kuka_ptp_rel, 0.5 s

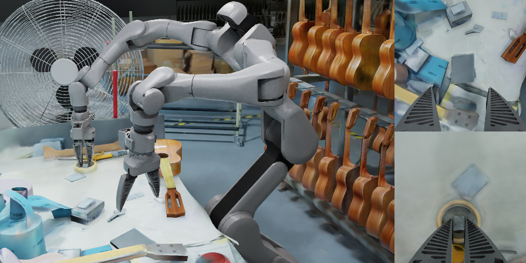R joints 50 -47 -140 -75 45 -28 46, 533 -395 26, 0 -1 -100, 95 -32 0, 26. L joints -37 80 90 -120 -21 58 -69, 464 311 188, 6 -16 -98, -94 -34 0, 118. Base. Camera 732 1522 853, -33 -88 -34, -94 35 0

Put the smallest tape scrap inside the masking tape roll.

R: PTP_REL {A1 -1.38, A2 0.60, A3 0.30, A4 1.41, A5 0.00, A6 0.82, A7 -0.29}
R: GRIP(39.3)
